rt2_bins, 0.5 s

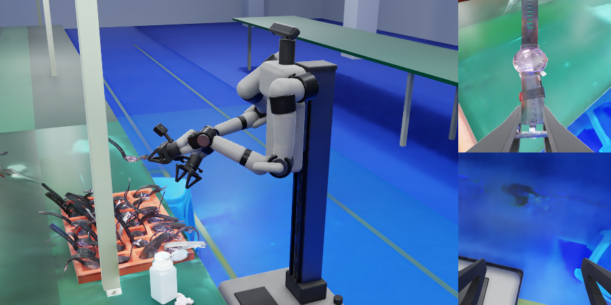R 367 -287 -85, 56 13 -82, 21 -98 -2, 89. L 536 -99 120, 70 -58 -42, -62 -78 4, 19. Base. Camera 928 1781 834, -33 -88 -34, -94 35 0

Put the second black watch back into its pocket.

0 128 128 128 128 128 128 2 90 218 128 130 131 135 255 128 128 128
